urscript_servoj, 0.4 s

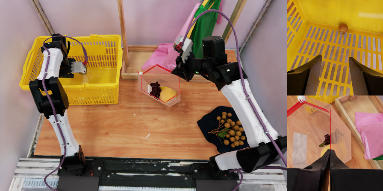R joints 21 80 91 -45 -32 -25, 324 -100 332, 46 74 -49, 87 -50 6, 1. L joints 12 123 113 -65 -12 100, 454 474 138, 18 26 -95, -98 -4 -20, 51. Camera -167 0 971, 51 3 -86, 3 -100 -1
servoj([0.3620, 1.4039, 1.5819, -0.7853, -0.5546, -0.4350]) # right
rq_move(251) # right
servoj([0.2054, 2.1509, 1.9712, -1.1391, -0.2170, 1.7417]) # left
rq_move(108) # left

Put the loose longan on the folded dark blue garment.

rq_move(255) # right
servoj([0.2516, 2.1110, 1.8124, -0.9376, -0.2124, 1.8074]) # left
rq_move(111) # left
